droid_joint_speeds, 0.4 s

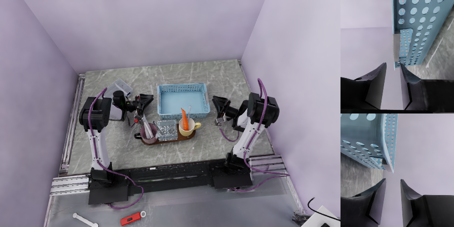R joints -23 118 26 73 -79 -110, 369 -291 91, 56 83 -5, -1 7 100, 28. L joints -10 130 55 57 78 107, 418 69 87, 3 -100 -5, -1 5 -100, 28. Camera -148 -1 940, 47 -3 -88, -10 -100 -2

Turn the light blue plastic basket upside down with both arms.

[0.00, -0.02, 0.00, -0.04, 0.00, -0.03, 0.69, 0.00, 0.00, 0.00, 0.00, 0.00, 0.00, 0.69]
